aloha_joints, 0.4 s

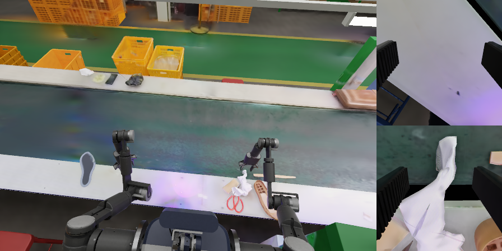R joints -47 74 84 -77 18 119 3, 573 -379 87, 0 0 -100, -1 -100 0, 61. L joints -130 -104 90 -104 23 145 -32, 458 424 179, -3 4 -100, 67 -74 -5, 75. Camera -84 0 1301, 64 4 -77, 9 -100 2
[-2.269, -1.821, 1.566, -1.818, 0.395, 2.533, -0.566, 1.00, -0.817, 1.293, 1.466, -1.344, 0.316, 2.070, 0.055, 0.81]

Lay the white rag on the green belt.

[-2.264, -1.823, 1.567, -1.825, 0.396, 2.536, -0.565, 1.00, -0.898, 1.294, 1.468, -1.263, 0.301, 1.924, 0.116, 0.86]
